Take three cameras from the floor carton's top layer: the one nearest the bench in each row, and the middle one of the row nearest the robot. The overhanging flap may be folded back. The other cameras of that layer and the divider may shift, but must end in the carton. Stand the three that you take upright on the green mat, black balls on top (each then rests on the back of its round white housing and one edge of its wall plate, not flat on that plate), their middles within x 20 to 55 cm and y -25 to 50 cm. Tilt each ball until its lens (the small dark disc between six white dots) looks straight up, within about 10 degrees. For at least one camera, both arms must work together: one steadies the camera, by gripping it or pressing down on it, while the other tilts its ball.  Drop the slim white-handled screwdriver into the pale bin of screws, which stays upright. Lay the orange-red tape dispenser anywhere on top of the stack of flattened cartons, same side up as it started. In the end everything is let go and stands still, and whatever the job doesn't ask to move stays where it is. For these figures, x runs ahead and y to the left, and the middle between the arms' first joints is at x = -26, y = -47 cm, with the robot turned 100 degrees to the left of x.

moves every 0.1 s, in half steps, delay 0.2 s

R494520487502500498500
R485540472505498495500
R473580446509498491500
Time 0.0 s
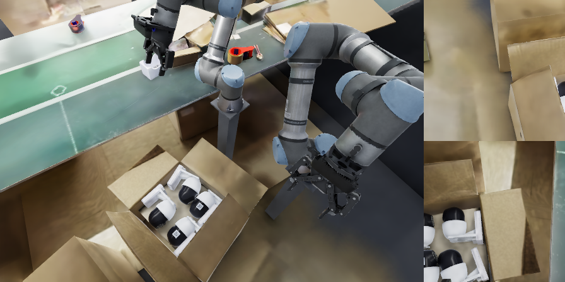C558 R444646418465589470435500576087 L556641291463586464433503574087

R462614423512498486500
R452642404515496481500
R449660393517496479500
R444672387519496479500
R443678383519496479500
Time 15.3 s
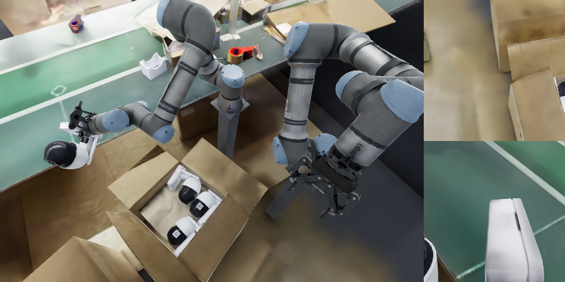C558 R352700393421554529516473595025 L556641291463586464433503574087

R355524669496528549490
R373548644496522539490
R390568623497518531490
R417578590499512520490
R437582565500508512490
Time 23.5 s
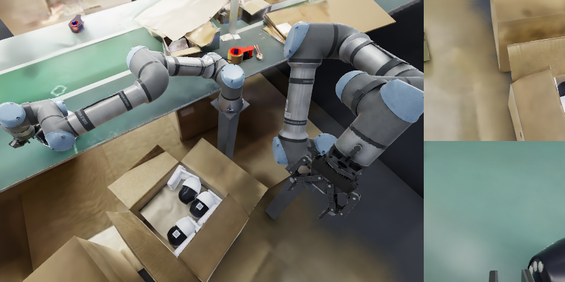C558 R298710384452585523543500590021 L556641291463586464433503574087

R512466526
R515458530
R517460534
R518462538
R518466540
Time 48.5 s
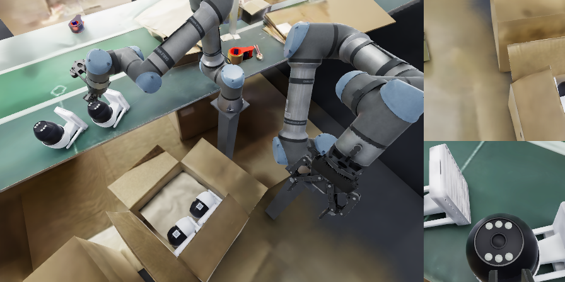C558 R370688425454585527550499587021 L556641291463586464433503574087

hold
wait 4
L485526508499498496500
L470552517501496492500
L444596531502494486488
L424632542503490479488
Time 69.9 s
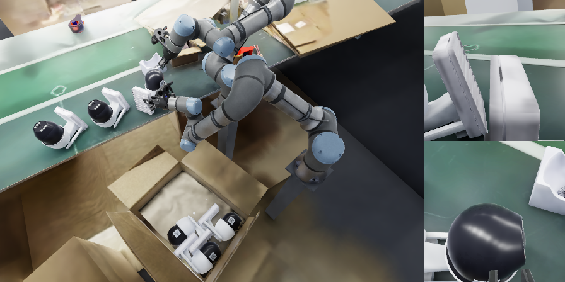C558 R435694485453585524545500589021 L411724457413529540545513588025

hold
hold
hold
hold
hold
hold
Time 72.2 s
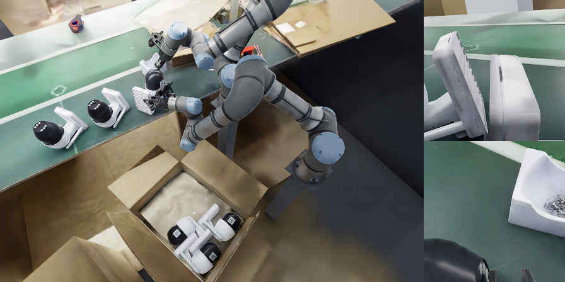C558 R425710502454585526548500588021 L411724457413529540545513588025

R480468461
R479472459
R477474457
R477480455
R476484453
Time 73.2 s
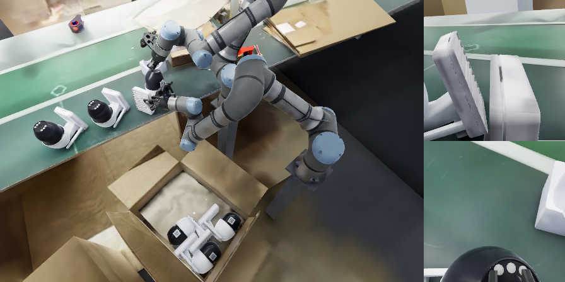C558 R419703491454585526548500588021 L411724457413529540545513588025

R488504478
R494490487
R497476492
R518454487
R539434480
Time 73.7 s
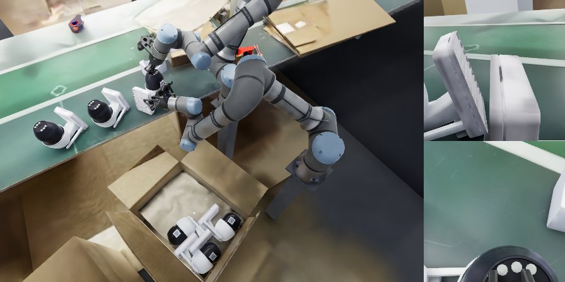C558 R417704487454585526548500588021 L411724457413529540545513588025

R566420469 L500500500500500500519
R585414462 L500500500500500500519
R585424464 L500500500500500500519
R578436467 L500500500500500500519
R555456479 L500500502500500500513
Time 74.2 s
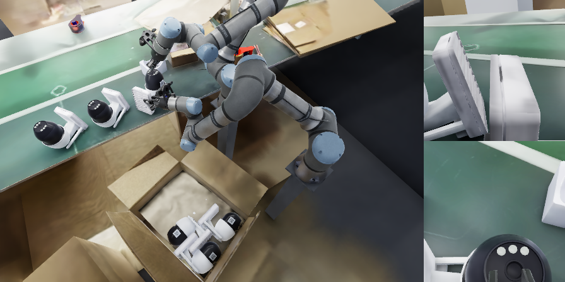C558 R423694484454585526548500588021 L411724457413529540545513588028

R536472486
R519484493
R510490496
R504494497
R502496498
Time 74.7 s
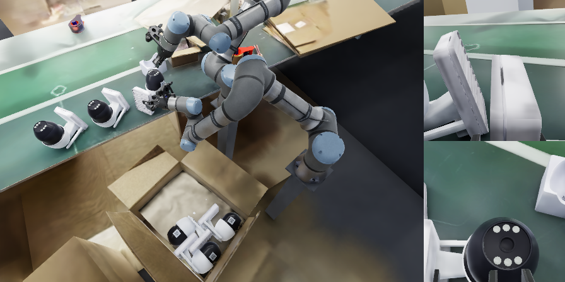C558 R431688481454585526548500588021 L411724457413529540545513589044

hold
hold
hold
hold
hold
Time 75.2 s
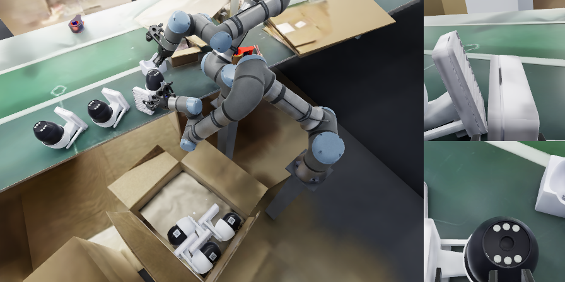C558 R432687480454585525548500588021 L411724457413529540545513588044

L515494492
L530490485
L556480471
L577466460
L596446430
L610430404
L620414378
L624404359
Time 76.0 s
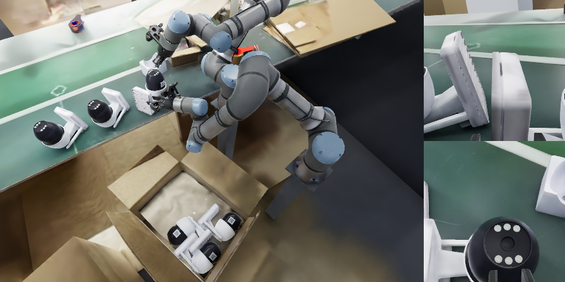C558 R431687480453585525548500588021 L419721453413529540545513589044

L625402345500498500500
L624404337500494500500
L618416325502488498500
L615426318501484496500
L608442309503476491500
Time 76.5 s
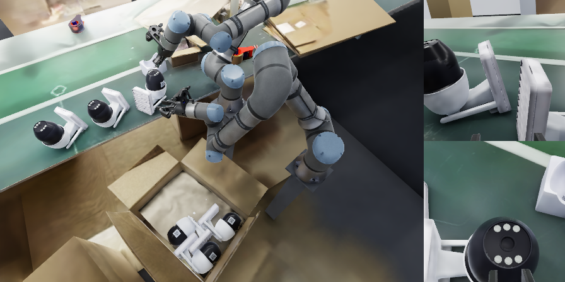C558 R431687480453585525548500588021 L437708431413529539544513589044

L602454302504470489500
L593468295506464487500
L588480290506460485500
L584486286505458483500
L584492286507456483500
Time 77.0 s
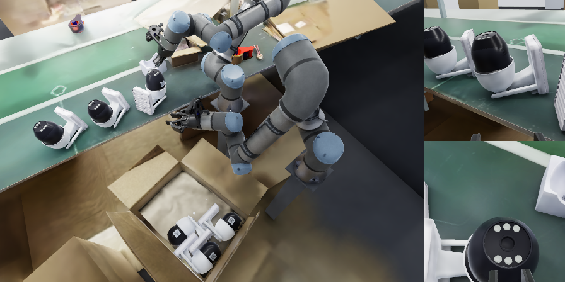C558 R431687480453585525548500588021 L452700402410533528533510594044

L581494285507454483500
L581494285507454483500
L581494285507454483500
L581494285507454483500
L582494287507454483500
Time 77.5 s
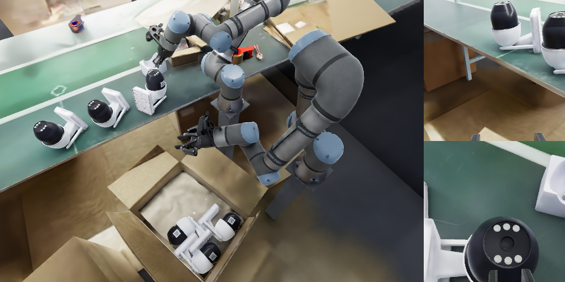C558 R431687480454585525548500588021 L464698370409540508511504599044

L580494291505456483500
L572496316506462485500
L562496342504468487500
L544498392503478491500
L528498433501486494500
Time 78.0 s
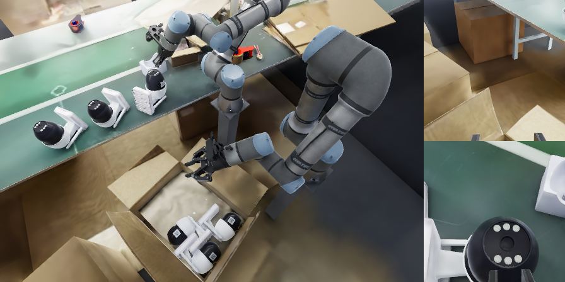C558 R431687480454585525548500588021 L475697339413548489488501599044

L517498465501492496500
L509500482
L505498491
L503498495
hold
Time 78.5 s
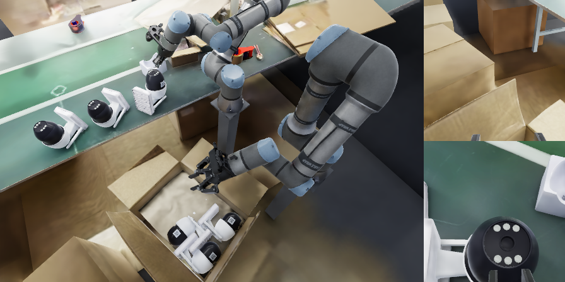C558 R431687480454585525548500588021 L480697328416552483480500598044

hold
hold
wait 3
R513504504494514501500
R526508510488528502500
R547516517478556501500
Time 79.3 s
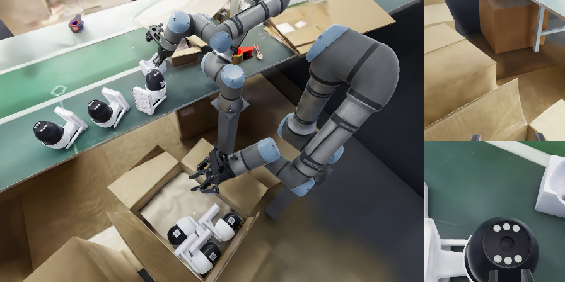C558 R432687480454585525548500588021 L480697327416552483480500598044

R567522524468578503500
R579526528460598502500
R586526529456610503500
R588528531454616503500
R586528531452622504500
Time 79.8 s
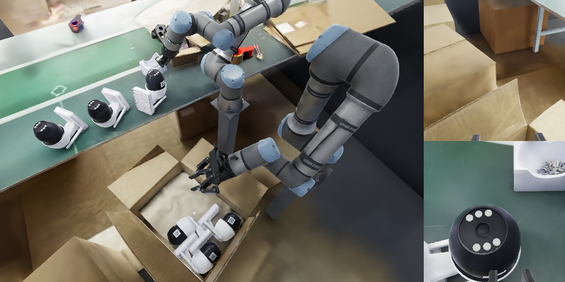C558 R439690483461588528572510569021 L480697328416552483480500598044

R586526531452622504500
R584526529452624504500
R584526529452624504500
R583526527452624504500
R586526529452624504500
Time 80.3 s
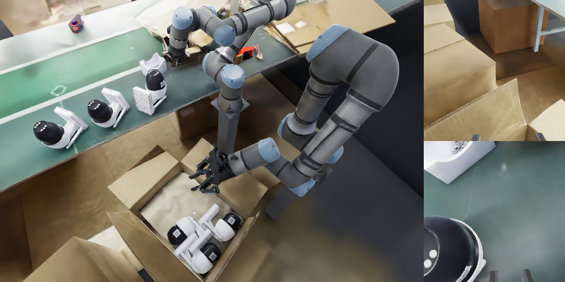C558 R452694488476594525597522510021 L480697328416552483480500598044

R586530531452624504500
R593532538450624506500
R596534544450624506500
R605540562453620509508
R614544579455618513508
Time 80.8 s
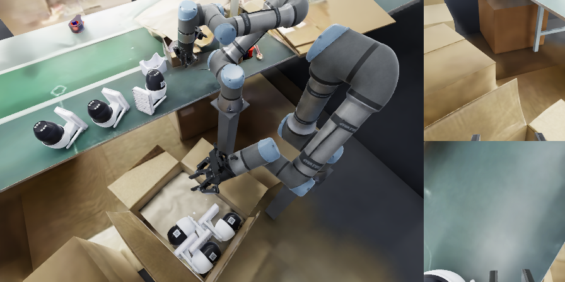C558 R465699492486598512581518445021 L480697328416552483480500598044

R615548599464604518508
R613552614471590521508
R609552625479576522500
R604552633485564523500
R603552638490558524506
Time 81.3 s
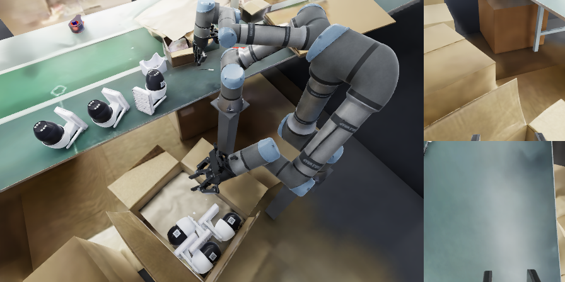C558 R481705505482598499536506407029 L480697328416552483480500598044

R601552642492554524506
R601552642494552523506
R601552642496550523506
R588546624495544521500
R577540605497538517500
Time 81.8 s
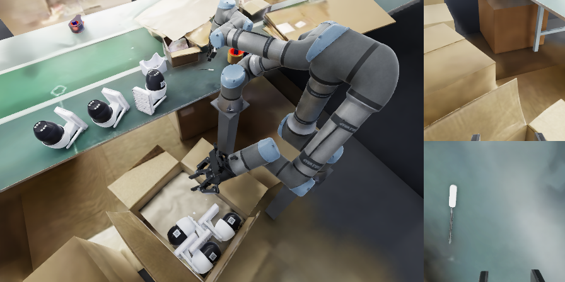C558 R495713525471596500506502400035 L480697328416552483480500598044

R556528572498526512500
R535516545499516508500
R518508525501508504500
R508502513
R503500508
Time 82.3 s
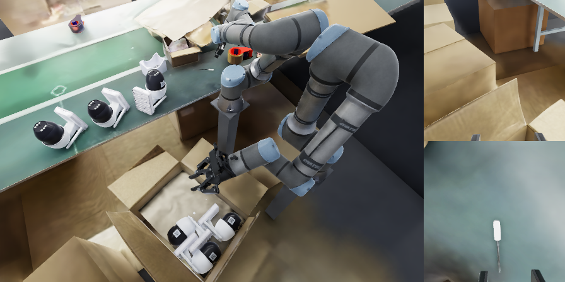C558 R506718539463593504488500401036 L480697328416552483480500598044

R501500504
R501498504
hold
hold
hold
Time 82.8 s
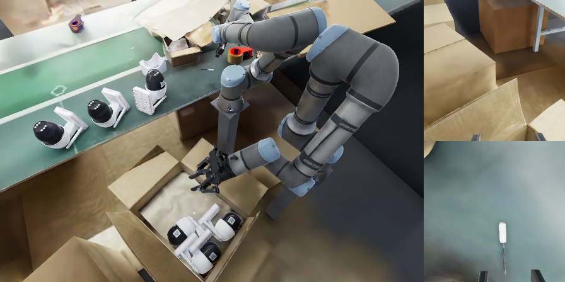C558 R506719541463593505487500401036 L480697328416552483480500598044

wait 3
R494520499
R488536500500498500500
R476570502500494500488
R468596503498492500488
R462612504498490500488
R458618505498490500490
R460610502500494500500
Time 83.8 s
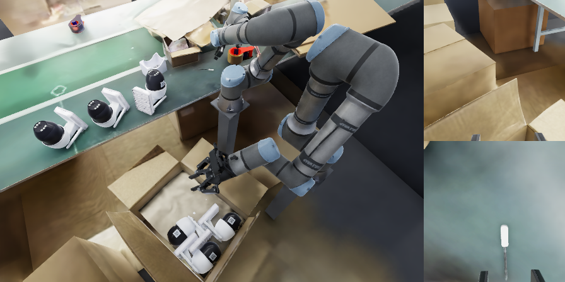C558 R504725541463593504489500401030 L480697328416552483480500598044

R464602502
R472582500
R478564499
R484548499
R488538498
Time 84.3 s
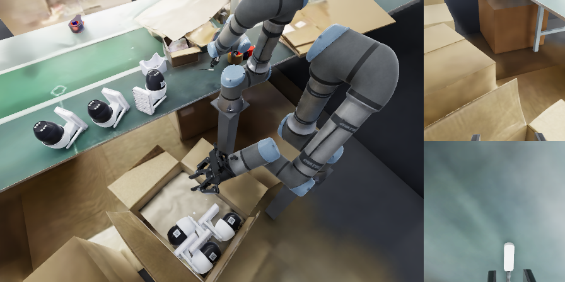C558 R498741542463593503492500400023 L480697328416552483480500598044

R491526497
R496516499
R498510498
R500506498
R500504498500500500476
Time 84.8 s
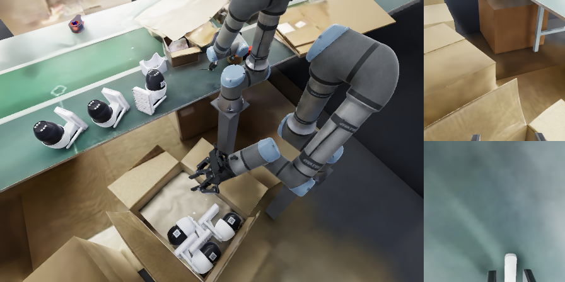C558 R496746542463593503492500400023 L480697328416552483480500598044

R500502498500500500476
R500502498500500500476
hold
R500500500500500500490
hold
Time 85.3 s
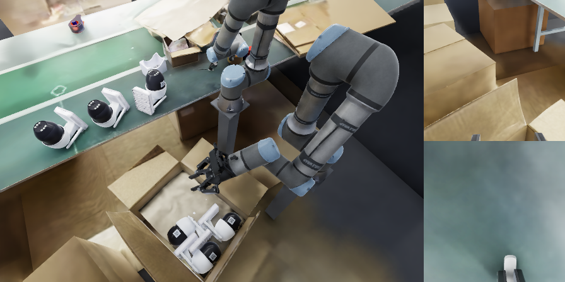C558 R496746542463593503492500400004 L480697328416552483480500598044

hold
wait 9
R500498500500500500522
R500494500500500500522
R500494498500500500522
R500496498500500500521
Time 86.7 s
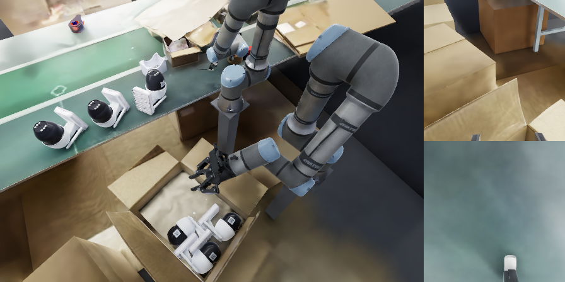C558 R496746542463593503492500400000 L480697328416552483480500598044

R500500498500500500508
R500504500
R500508500
R500510500
R500510498
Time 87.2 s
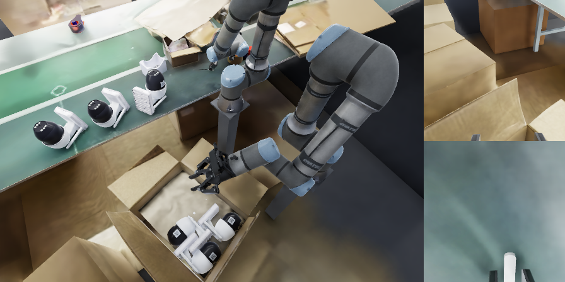C558 R496745542463593503492500400022 L480697328416552483480500598044

R502508498
R502506498
R502504498
R502502498498500500478
R502502498498500500478
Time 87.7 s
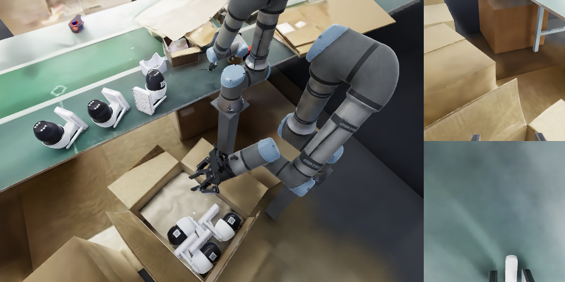C558 R496746542462593503492500400022 L480697328416552483480500598044

R502502498498500500478
hold
R500500500500500500492
R500500500500500498492
R500500500500500498492
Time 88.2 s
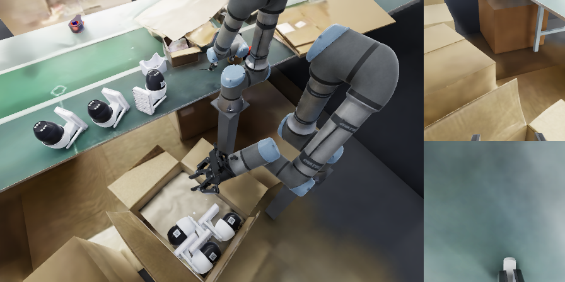C558 R496747542462593503492500400008 L480697328416552483480500598044

hold
hold
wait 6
R504486499
R510472500
R527444480507492503492
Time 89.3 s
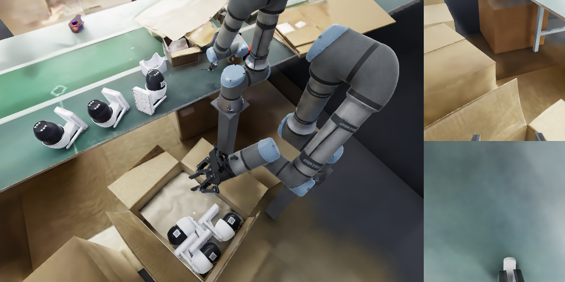C558 R496747542463593502492499400008 L480697328416552483480500598044

R542418461513484506492
R540394433520476509492
R536378409526470510492
R498366407527472506492
R460362413527476504492
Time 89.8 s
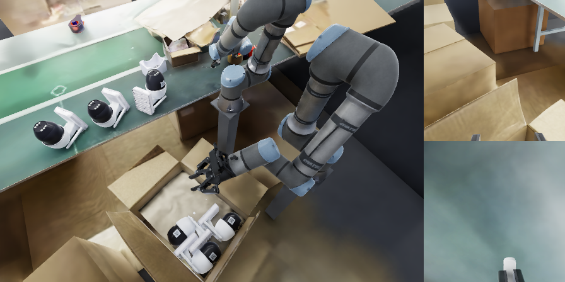C558 R500738538461592504497503400008 L480697328416552483480500598044

R416368432524482498492
R382372448519484495492
R352388471515484492492
R328404487510480488492
R311426506504476485492
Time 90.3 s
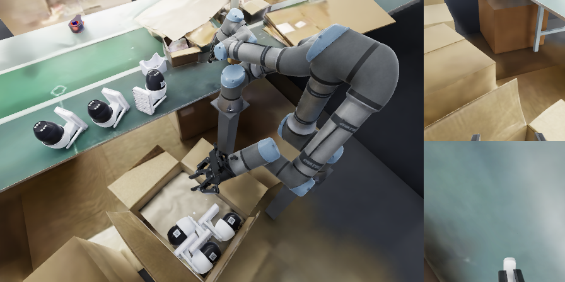C558 R493718527460591510510515402008 L480697328416552483480500598044

R296444518499474482492
R288458527497472480492
R283466534495470479492
R281472537493468479492
R279476539493468479492
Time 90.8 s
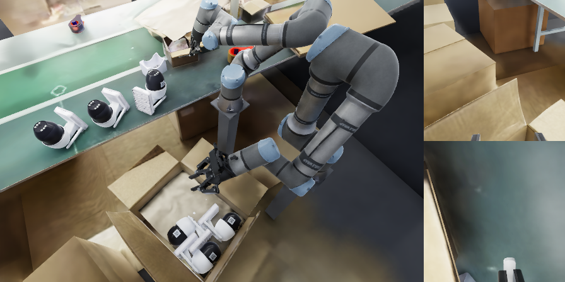C558 R466707527467594507523516404008 L480697328416552483480500598044

R279478539493466479492
R279478539493466479492
R283478538493468479492
R287478538493468479492
R315482533493472481492
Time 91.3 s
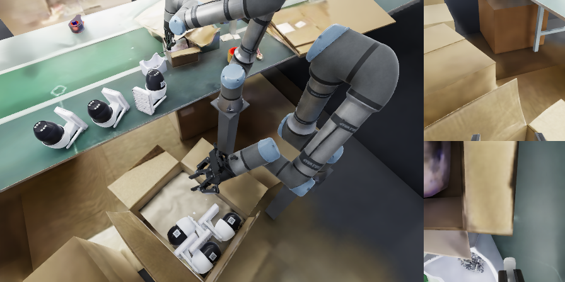C558 R434703533477597499540508409008 L480697328416552483480500598044

R340484527494476485492
R389488517496484488492
R429492511497490494492
R460496504499494496492
R480496501
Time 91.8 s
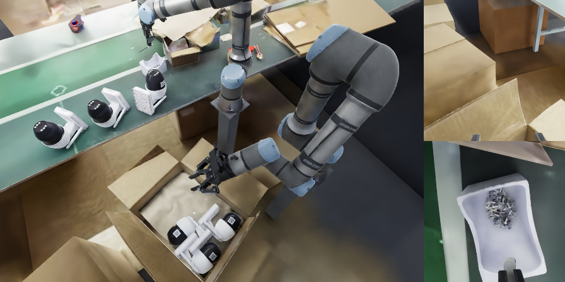C558 R408701538487599493552501415008 L480697328416552483480500598044

R490498500
R494498499
R496498499
hold
hold
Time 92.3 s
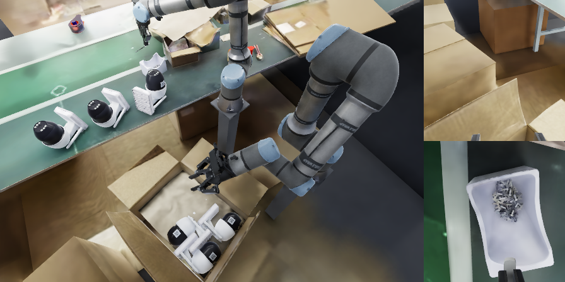C558 R405700539489599492554500416008 L480697328416552483480500598044

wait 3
R509514505500496500492
R517528507500490500492
R532556513500480500492
R546578519500470500492
R548596519500468500492
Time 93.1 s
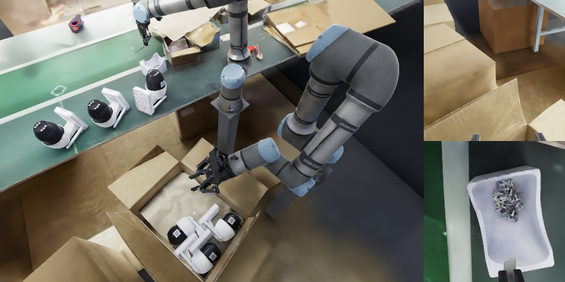C558 R405701539489599493555500417008 L480697328416552483480500598044

R548606519498470500492
R537604514498478500492
R526600510498486500492
R515588506500492500492
R509578503
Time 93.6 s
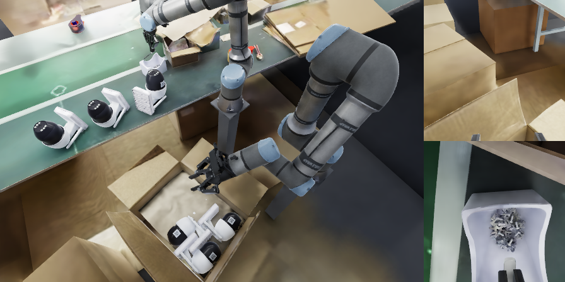C558 R411715541490599491567500426008 L480697328416552483480500598044

R506556501
R504538501
R504522501500500500516
R502512502500500500516
R502508502500500500516
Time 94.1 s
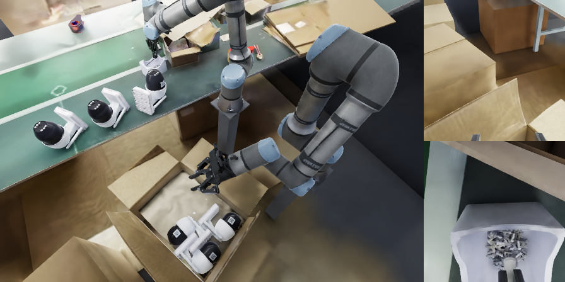C558 R412725542490599491569500427008 L480697328416552483480500598044

R502504502500500500516
R502504502500500498506
hold
hold
hold
